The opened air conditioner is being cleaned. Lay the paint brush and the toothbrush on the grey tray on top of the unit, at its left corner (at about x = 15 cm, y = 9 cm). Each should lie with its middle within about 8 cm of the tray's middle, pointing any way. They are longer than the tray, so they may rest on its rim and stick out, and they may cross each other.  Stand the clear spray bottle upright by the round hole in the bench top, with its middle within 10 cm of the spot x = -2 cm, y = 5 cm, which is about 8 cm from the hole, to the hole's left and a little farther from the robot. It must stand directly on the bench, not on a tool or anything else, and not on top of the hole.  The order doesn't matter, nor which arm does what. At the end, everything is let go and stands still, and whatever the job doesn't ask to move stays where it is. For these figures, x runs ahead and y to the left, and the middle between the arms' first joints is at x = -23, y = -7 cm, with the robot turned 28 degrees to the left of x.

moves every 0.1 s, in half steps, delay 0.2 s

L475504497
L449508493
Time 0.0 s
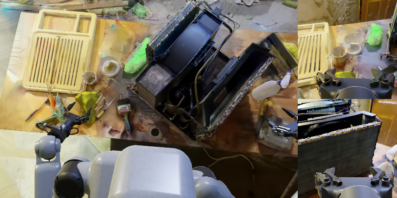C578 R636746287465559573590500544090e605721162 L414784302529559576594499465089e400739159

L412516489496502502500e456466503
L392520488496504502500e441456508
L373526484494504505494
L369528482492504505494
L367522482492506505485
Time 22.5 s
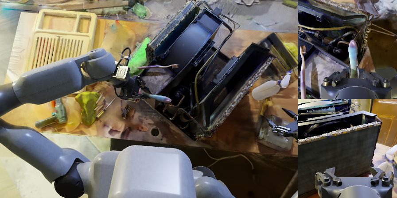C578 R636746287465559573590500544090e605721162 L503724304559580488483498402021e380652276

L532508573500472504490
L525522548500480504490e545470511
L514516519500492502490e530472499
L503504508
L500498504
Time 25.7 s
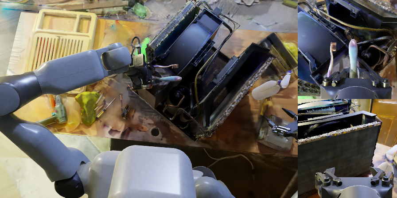C578 R636746287465559573590500544090e605721162 L511734319558582502504499400023e398637279

L502498502500500500506
hold
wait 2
L490478501
L480458500
L460436504
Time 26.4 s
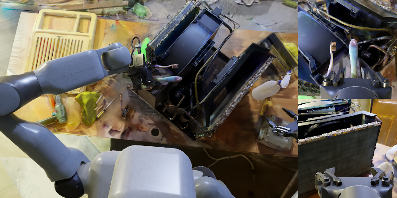C578 R636746287465559573590500544090e605721162 L510734319557582500503498400040e397636277

L444428502e474460428
L432440503e473462422
L424454504
L432474501
L443484498
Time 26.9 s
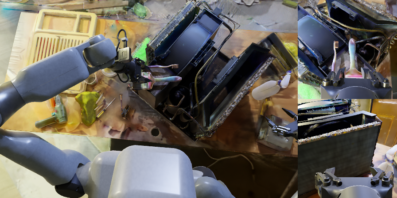C578 R636746287465559573590500544090e605721162 L496719319558582501503499400040e391631265

L468494497e493488469
L490496501e506484481
hold
hold
hold
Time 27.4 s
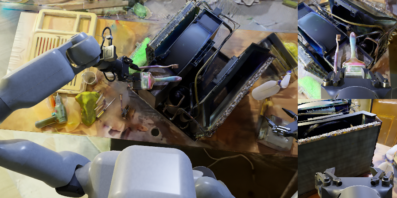C578 R636746287465559573590500544090e605721162 L489717319558582501504499400040e387630258

R521514512508504503487
R541526524515508508487
R566546535524516514479e502522514
R579552544532518515486e502530522
R581564545532518515479
R582562551534520514485
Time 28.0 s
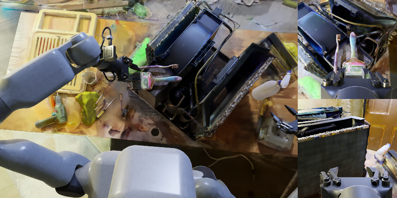C578 R647752294468543585593499536068e606727166 L489717319558582501504499400040e387630258

R569552557532518513491
R557546558527514511500
R534530557519508506500
R518518552511506505500
R506502534506502501500
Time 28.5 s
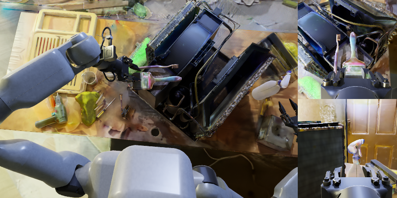C578 R662765305477519595597500524054e607738176 L489717319558582501504499400040e387630258

R501500512e507496507
Re506492499
hold
hold
hold
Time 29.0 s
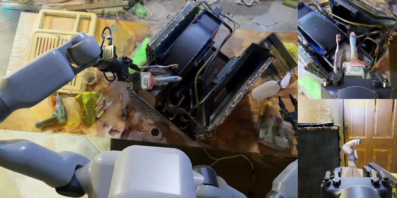C578 R664766311478515596597501522054e608740182 L489717319558582501504499400040e387630258

hold
R497504525
R493508547
R487508562
R487508566
R486506558
R489502549
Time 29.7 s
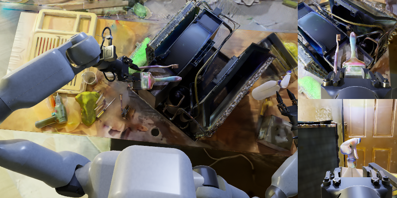C578 R662768321478516596598501522054e610741186 L489717319558582501504499400040e387630258

R492502535
R493502527
R496500515500500500460
R499498506500500500460
R500498502500500500460
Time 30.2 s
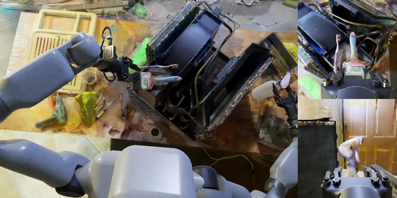C578 R660769329478515596598501522044e611742191 L489717319558582501504499400040e387630258

R500498502500500500469
R498498502500500500469
R498498502500500500469
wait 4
R493472491
R488446481500498500490
R472428463502492500490
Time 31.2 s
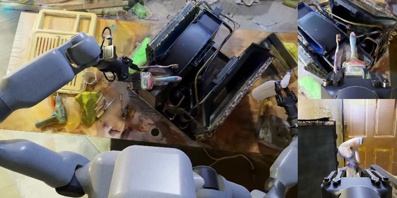C578 R660769329478517596598501522031e611741190 L489717319558582501504499400040e387630258

R460426450502486500490
R440448430502478500490
R431464419502472500490
R424484412502472500490
R426490409502472500490
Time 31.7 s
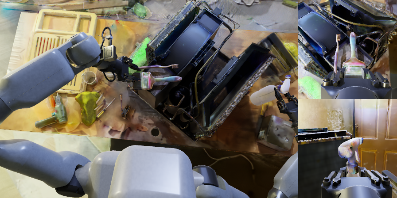C578 R647756315463517591593502538031e609737180 L489717319558582501504499400040e387630258

R422496408502474500490
R424498410502478500490e480470442
R422500410502480500490e475462434
R421506406498482500490
R421506404498488500490
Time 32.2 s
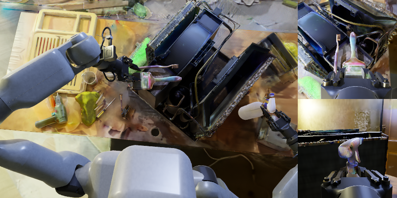C578 R626755293443516581582500558031e603732167 L489717319558582501504499400040e387630258

R423500406502490502490e450458425
R421502404502494502490e445444421
R421508404498496500490
R419504404
R419500406e424438432
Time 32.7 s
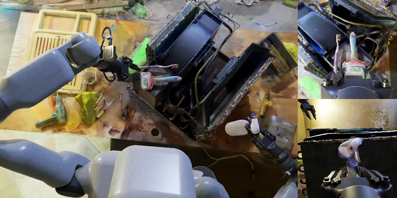C578 R606757270436516575576501565031e591722150 L489717319558582501504499400040e387630258

R416500409500500502490e429414435
R412506409
R406504416
R405502422498500502490e436404465
R396502435498496502490e449408475
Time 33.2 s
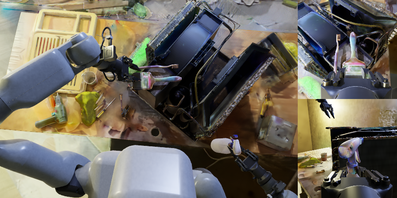C578 R585757249435516574575500566031e573708136 L489717319558582501504499400040e387630258

R391504443496492502490
R384504468498488502490
R382504491500484502490e481458496
R382500521502484502490e510466503
R381500535500482502490
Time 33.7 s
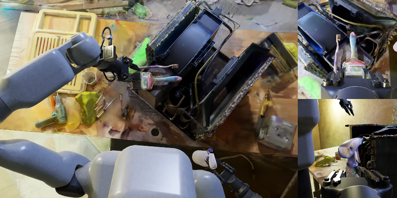C578 R557759238429516568569501572031e561695131 L489717319558582501504499400040e387630258

R387496550502486502490
R392496562504488504490
R395492570504490504490e525548507
R397490573504492504490e529556511
R397490573504494504490
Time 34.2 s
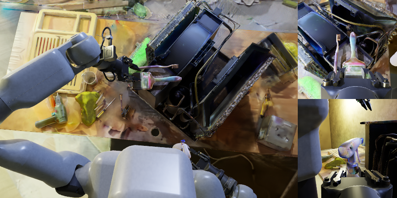C578 R531762251422518560561502579031e564699132 L489717319558582501504499400040e387630258

R398488575504496504490
R398486579506496503490
R398484581506496503490
R404482579506498503490
R405478575506500503490
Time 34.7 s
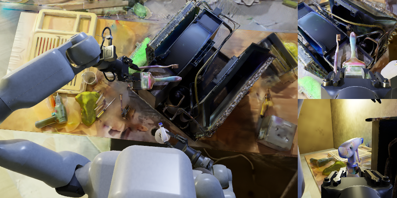C578 R509764268421519558560502580031e568717136 L489717319558582501504499400040e387630258

R420480563507500505490
R433478553507500505490
R454484539e496560537
R465484528e497542528
R481490514
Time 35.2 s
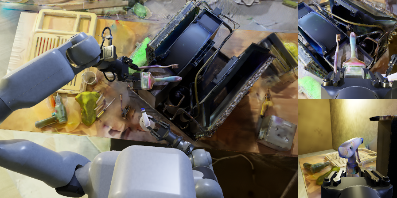C578 R490764284421517559560501580031e568741147 L489717319558582501504499400040e387630258

R492492505
R498494502
R498494500
R498492500
R498492500
R498494500
R498494500
R498496500
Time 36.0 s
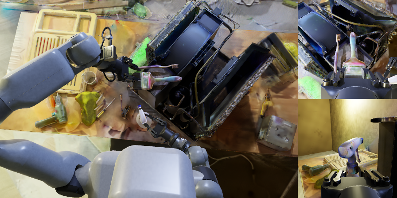C578 R488763286421516559560501580031e568745150 L489717319558582501504499400040e387630258

hold
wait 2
R500516500
R500532500
R500540500
R500532502
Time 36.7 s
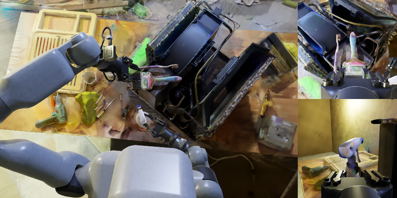C578 R487765286421515559560500580031e568745150 L489717319558582501504499400040e387630258

R502518502
R502508500
R502504500
R502504500
hold
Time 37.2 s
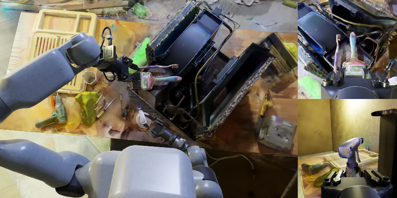C578 R487768286421516559560501580031e567746150 L489717319558582501504499400040e387630258

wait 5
R500502500500502500519
R500502500500502500519
R500502500498500500517
R500504498498500500506
hold
hold
hold
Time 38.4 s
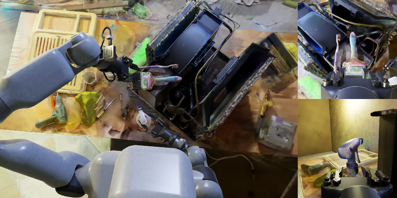C578 R487768286421515560560501580049e568744149 L489717319558582501504499400040e387630258

hold
R524496481
R550490462
R576492441
R589492430
R581496435
R568500444
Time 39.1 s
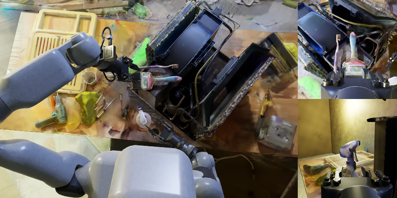C578 R501764276421513560561501580049e570732143 L489717319558582501504499400040e387630258

R537502470
R515508488
hold
hold
hold
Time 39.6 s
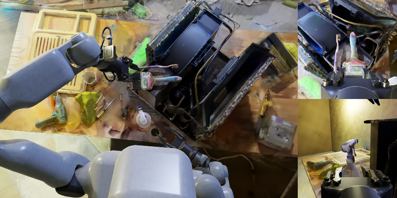C578 R509764270421515560561501579049e571718137 L489717319558582501504499400040e387630258

hold
hold
hold
hold
hold
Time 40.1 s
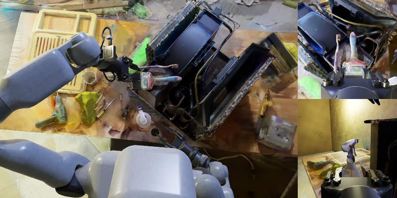C578 R509764269421515560561501580049e572718137 L489717319558582501504499400040e387630258

hold
hold
hold
hold
hold
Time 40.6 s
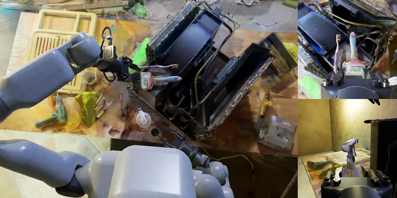C578 R509764269421515560561501580049e572718137 L489717319558582501504499400040e387630258

done
